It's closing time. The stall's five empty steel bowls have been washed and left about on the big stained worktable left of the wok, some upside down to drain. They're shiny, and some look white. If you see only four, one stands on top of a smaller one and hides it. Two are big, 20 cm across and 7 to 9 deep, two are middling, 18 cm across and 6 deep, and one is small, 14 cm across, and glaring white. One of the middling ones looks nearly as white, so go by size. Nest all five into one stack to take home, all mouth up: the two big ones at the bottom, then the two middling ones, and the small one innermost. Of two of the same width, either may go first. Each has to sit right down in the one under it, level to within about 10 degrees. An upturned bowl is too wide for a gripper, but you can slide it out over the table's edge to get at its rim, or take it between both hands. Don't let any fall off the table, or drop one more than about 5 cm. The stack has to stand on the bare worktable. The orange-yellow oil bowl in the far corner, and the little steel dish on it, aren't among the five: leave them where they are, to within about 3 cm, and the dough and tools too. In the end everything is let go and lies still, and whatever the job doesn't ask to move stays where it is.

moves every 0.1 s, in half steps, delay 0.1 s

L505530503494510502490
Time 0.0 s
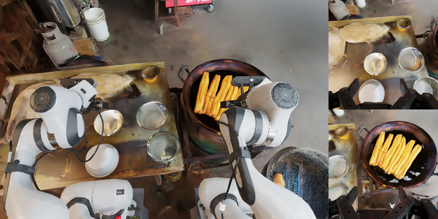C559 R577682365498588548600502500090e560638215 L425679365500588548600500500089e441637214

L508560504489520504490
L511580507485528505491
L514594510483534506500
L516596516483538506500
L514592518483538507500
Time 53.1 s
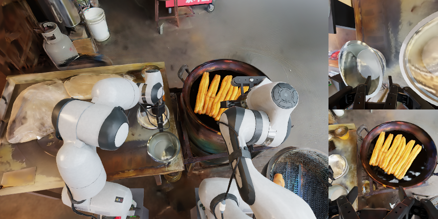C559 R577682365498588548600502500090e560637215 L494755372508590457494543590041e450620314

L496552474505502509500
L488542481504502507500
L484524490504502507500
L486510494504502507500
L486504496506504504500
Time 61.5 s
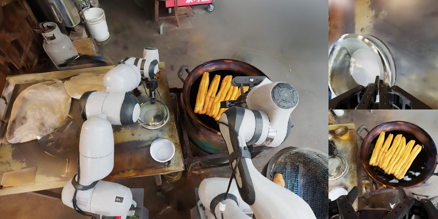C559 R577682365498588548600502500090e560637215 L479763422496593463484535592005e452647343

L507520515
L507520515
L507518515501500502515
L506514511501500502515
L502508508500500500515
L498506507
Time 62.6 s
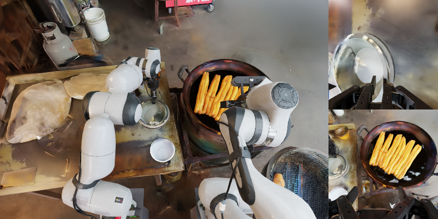C559 R577682365498588548600502500090e560637215 L481765424495593464483534592019e454649344

L496506495
L496506495
L503468501
L508432506498504501500
L524412490497508499500
L536402469497512499500
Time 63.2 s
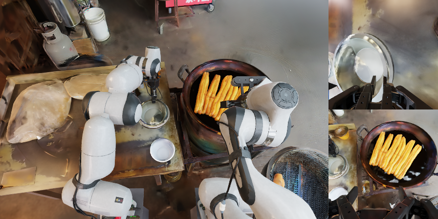C559 R577682365498588548600502500090e560637215 L481763425495593465483534592019e454649344

L547420439497516497522
L552436414497520497522
L546452401497520497521
L540466390497522497508
L537474387498524494500
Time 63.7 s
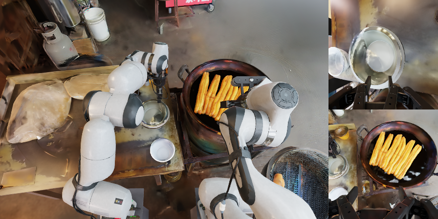C559 R577682365498588548600502500090e560637215 L491753419492593464491535593042e457643340

L537478387500524494500
L532484385502526493500
L527490382502528493500
L522492386502528493500
L513500384502530493500
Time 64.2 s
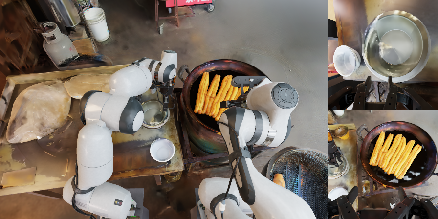C559 R577682365498588548600502500090e560637215 L500753403490593464503537593041e458635332

L509504386502532493500
L504508389502532493500
L498514389504532492500
L494518391504534492500
L489520394504534492500
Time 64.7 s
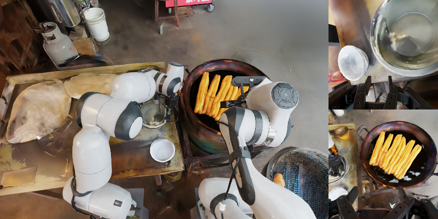C559 R577682365498588548600502500090e560637215 L505757388488593465517537591041e459630326

L486508416502526493500
L483506428503524495500
L480504439503522495500
L482504443503520495500
L482502445503518495500
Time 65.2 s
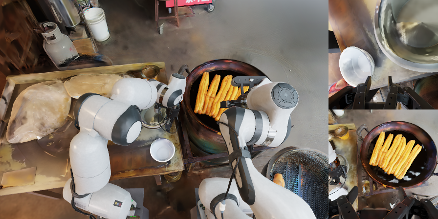C559 R577682365498588548600502500090e560637215 L505764376486593466530536588041e459627322

L483500449503516495500
L483494455504516494500
L483492459505514496500
L483490461503514497500
L483490461503514497500
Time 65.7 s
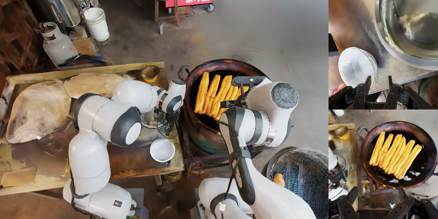C559 R577682365498588548600502500090e560637215 L504768371485593467537536586041e459626321

L486490463503514497500
L487488466503510497500
L486484471503508497500
L486482475503508497500
L486480477503508497500
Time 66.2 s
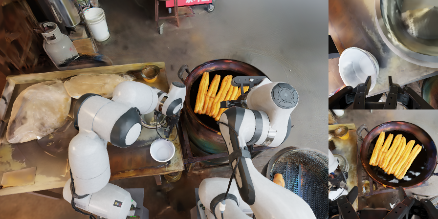C559 R577682365498588548600502500090e560637215 L504769368485593467540536584041e459626320

L487480479504506499500
L487480479504506499500
L487480479504506499500
L486484483
L489490487
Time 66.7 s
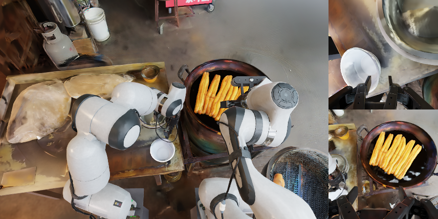C559 R577682365498588548600502500090e560637215 L504768367484594469542535584041e458624318

L492496494
hold
L501506504
L504506505
L504506505
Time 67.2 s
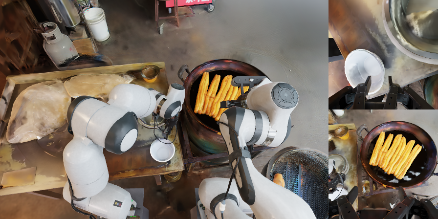C559 R577682365498588548600502500090e560637215 L502766365484594470543534584041e457622315

L506506504
L506506504
L505506503
L505506503
L506504504
L506504504
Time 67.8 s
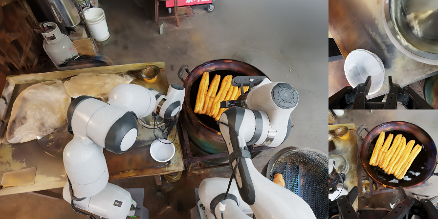C559 R577682365498588548600502500090e560637215 L502766365484594470543534584041e457622316

L504502505
hold
hold
hold
L497496499
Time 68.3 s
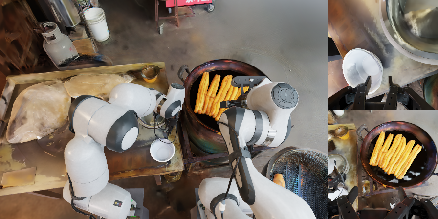C559 R577682365498588548600502500090e560637215 L503767366485594470543534584041e458623317

L497496497
L499518492
L501540485
L498556480
L496566476
L493558479
L494544481
L494524489
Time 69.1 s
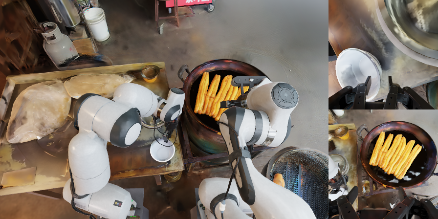C559 R577682365498588548600502500090e560637215 L503775363485594468544535583041e459626321

L494510494
L494504496
L494502496505496503500
L494502496505496503500
L494502496505496503500
L494500496503498503460
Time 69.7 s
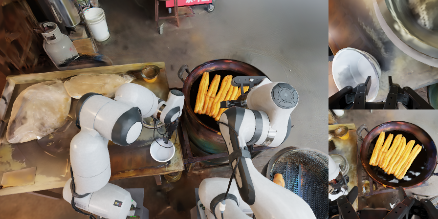C559 R577682365498588548600502500090e560637215 L503778363485594468544535583041e459627322

L494498496503498503460
L495496497503498501460
L497494499503500501476
L496494499501500502492
L496494501500500500493
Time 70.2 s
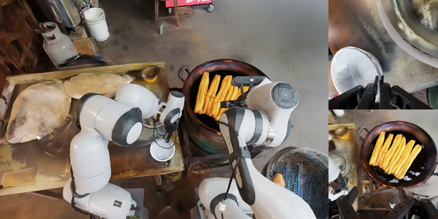C559 R577682365498588548600502500090e560637215 L502779362485594469543534584007e460627322

L498494501500500500493
L498494501
L499494498
L499496498
hold
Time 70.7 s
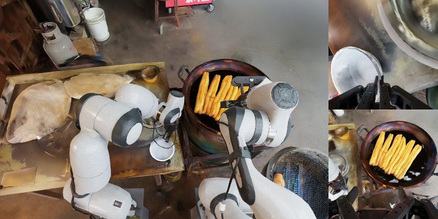C559 R577682365498588548600502500090e560637215 L502778362484594470542534584007e460626321

L499458504498506501493
L500416513500512500493
L500380532499526498493
L501356548499538498493
L501352563499546498493
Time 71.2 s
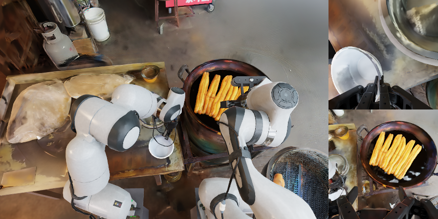C559 R577682365498588548600502500090e560637215 L501768365483594472547533582007e458623316

L499358570497550499493
L497380577497552499493
L493398584495552497493
L489430590495552497493
L486456588495548497492
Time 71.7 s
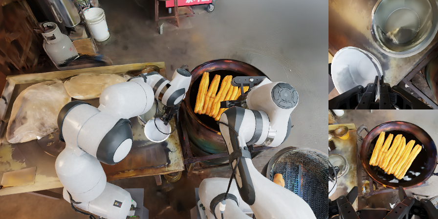C559 R577682365498588548600502500090e560637215 L501743377476595481570531565007e455618307

L487478578494540500493
L490498568494532500493
L494512561492526501492
L497520556491522499493
L498522551491518499493
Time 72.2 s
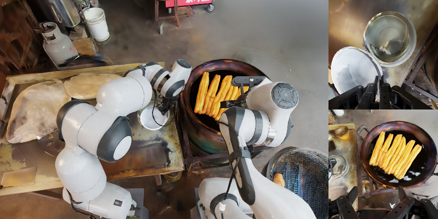C559 R577682365498588548600502500090e560637215 L497738388473595487582530549007e454618309

L498520547491516499493
L497518543494514500493
L498518540494512500493
L498516540494512500492
L498516540496512499492
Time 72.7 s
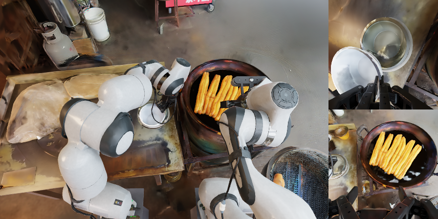C559 R577682365498588548600502500090e560637215 L496739393472595488585530543007e455620312

L500516538496510499492
L502516531495508497493
L502516527493506498493
L504516524495506497493
L504516524495506497493
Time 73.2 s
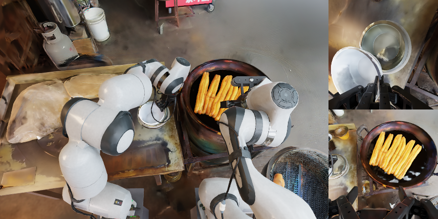C559 R577682365498588548600502500090e560637215 L496739395471595489586531540007e455620313

L504514524495504497493
L503514522
L503512516
L504506507
L504500499
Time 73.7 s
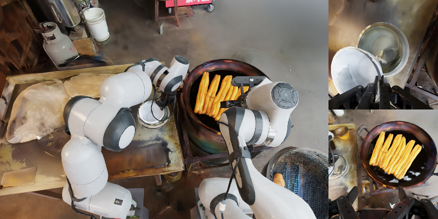C559 R577682365498588548600502500090e560637215 L496741398472595488587530538007e455622316

L503494495
L499490492
L496492493
L494494496
L494494496
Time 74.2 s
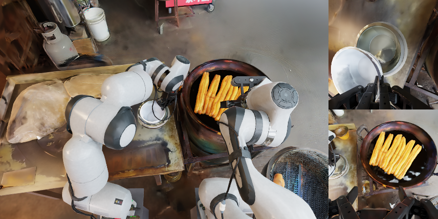C559 R577682365498588548600502500090e560637215 L497742398472595487588530537007e455623318

L494494496
L496494495
L496496495
L498498494
L498500494
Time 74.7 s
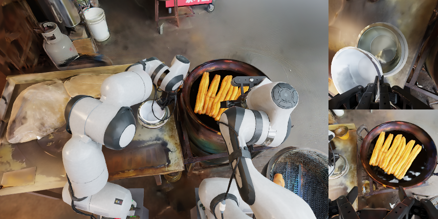C559 R577682365498588548600502500090e560637215 L496741398472595487587531538007e455623317

L498502494
L498502494
hold
hold
hold
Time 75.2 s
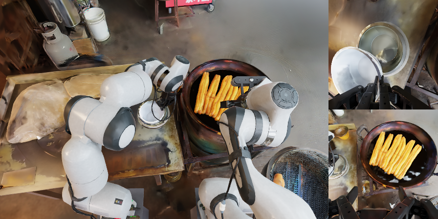C559 R577682365498588548600502500090e560637215 L496741397472595487587531538007e455623317

L503502503
L503502503
L503514530
L504528558501500497493
L504538577
L506560591500500494493
L507580594500500494492
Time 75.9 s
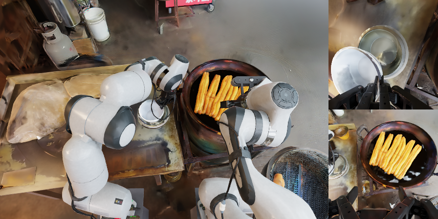C559 R577682365498588548600502500090e560637215 L495741400472595488587530538007e455623318

L509578581498502494492
L509588562499504496492
L510592543497504497492
L510580530
L508568525
